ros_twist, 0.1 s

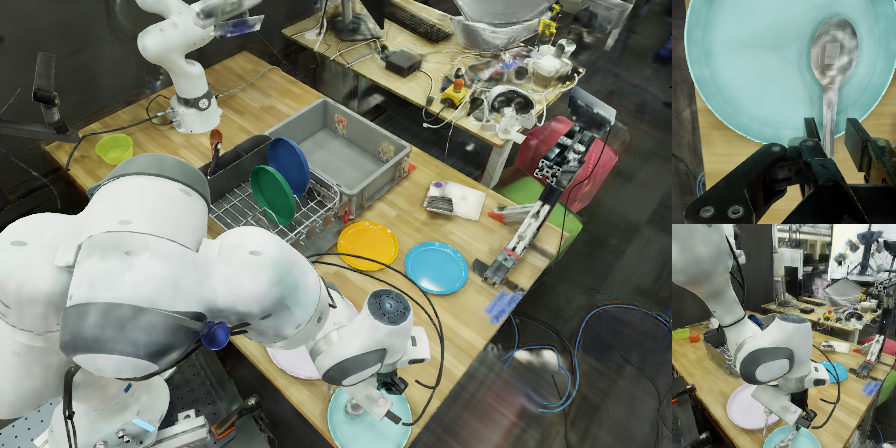R 432 -247 83, 0 0 -100, -22 98 0, 26. Camera 156 -480 1048, 38 51 -77, 81 -59 0

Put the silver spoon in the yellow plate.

twist: {linear: {x: -0.006, y: 0.025, z: 0.003}, angular: {x: 0.00, y: 0.00, z: 0.00}}
gripper: {position: 0.027}
